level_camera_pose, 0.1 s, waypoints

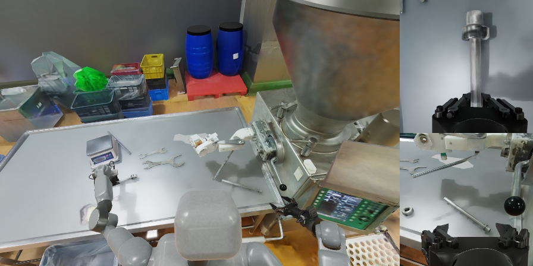R 404 1003 412, -35 61 71, 90 1 43, 89. L -685 1250 674, -5 96 28, 32 28 -91, 20. Camera 1266, -2 72 69, 100 3 0
R601751353465561571590501543089 L329813419495596528532528409020

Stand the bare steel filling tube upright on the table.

L332798419496596529532529410000
